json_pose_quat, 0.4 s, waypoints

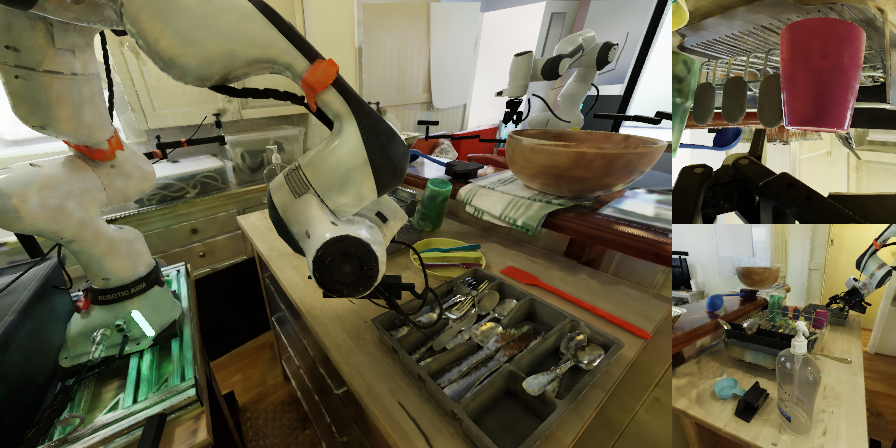R 477 -192 145, 55 76 -36, -81 59 0, 84. Camera 181 -646 425, 42 80 -44, 87 -49 -6
{"arm": {"position": [0.477, -0.192, 0.145], "rotation": [0.505, -0.375, 0.734, 0.258], "gripper": 0.084}}

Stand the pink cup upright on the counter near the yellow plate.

{"arm": {"position": [0.514, -0.141, 0.130], "rotation": [0.572, -0.347, 0.682, 0.296]}}
